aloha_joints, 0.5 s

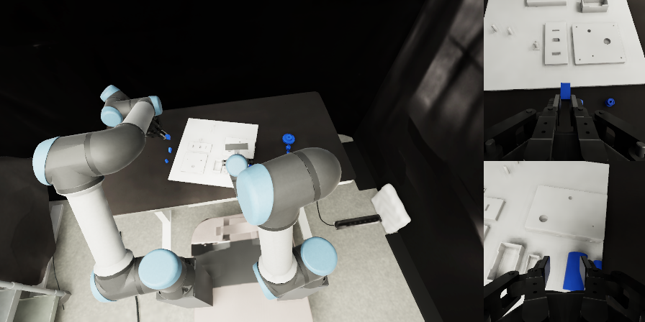R joints -163 -74 138 -187 -101 16, 457 -18 83, 57 -2 -82, -4 -100 0, 37. L joints -173 -54 83 -104 -122 117, 628 332 102, -16 -55 -82, -96 28 0, 11. Camera -170 -14 1076, 53 -2 -85, -7 -100 -2
[-3.020, -0.945, 1.449, -1.807, -2.127, 2.051, 0.13, -2.841, -1.295, 2.408, -3.259, -1.761, 0.278, 0.44]

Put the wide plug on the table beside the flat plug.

[-2.911, -0.819, 1.424, -1.882, -2.112, 2.101, 0.00, -2.802, -1.310, 2.433, -3.230, -1.870, 0.458, 0.44]
